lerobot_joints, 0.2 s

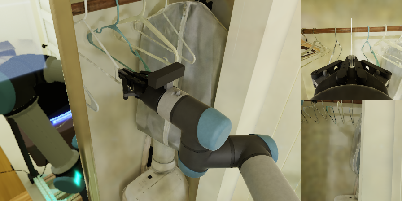R joints -218 -112 114 -187 -49 3, 505 -19 903, 100 6 6, 6 -100 0, 7. Camera 31 297 1202, 63 -54 -56, -65 -76 0
{"j1.pos": -217.8, "j2.pos": -111.9, "j3.pos": 114.4, "j4.pos": -187.2, "j5.pos": -49.1, "j6.pos": 3.1, "grip.pos": 8}

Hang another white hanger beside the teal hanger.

{"j1.pos": -217.5, "j2.pos": -112.6, "j3.pos": 116.5, "j4.pos": -184.4, "j5.pos": -49.4, "j6.pos": 0.4, "grip.pos": 0}
